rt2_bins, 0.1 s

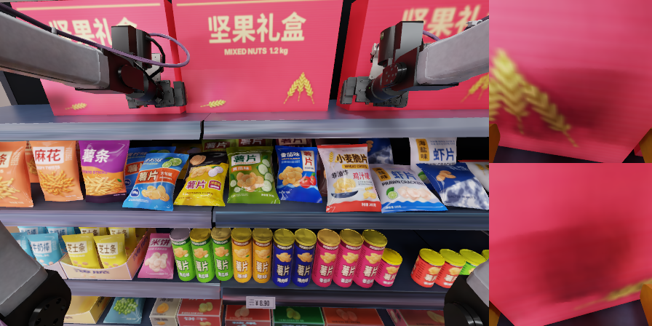R 487 -325 40, 94 -23 -25, -24 -97 -2, 93. L 477 256 47, 96 14 -25, 15 -99 3, 93. Camera -132 -7 111, 91 5 -40, 4 -100 -2

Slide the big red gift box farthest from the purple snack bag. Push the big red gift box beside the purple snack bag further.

0 127 126 128 128 128 128 0 128 130 128 129 128 128 0
